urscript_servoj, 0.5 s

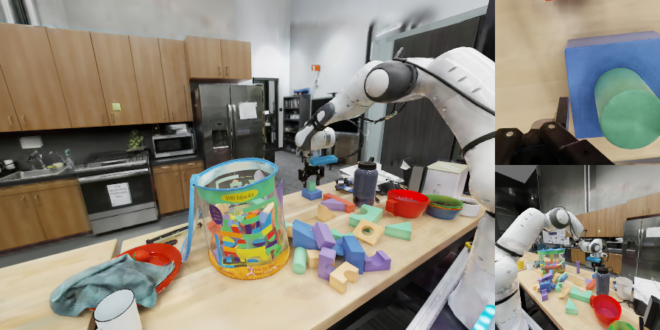R joints -14 36 -4 -95 4 132 -2, 651 -207 60, -1 0 -100, 31 95 0, 76. Camera 16 621 469, 80 -54 -27, -57 -82 -6
servoj([-0.2404, 0.6326, -0.0760, -1.6603, 0.0631, 2.3001, -0.0371])
rq_move(36)

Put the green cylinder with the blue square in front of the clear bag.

servoj([-0.2398, 0.6192, -0.0764, -1.6808, 0.0633, 2.3076, -0.0385])
rq_move(238)
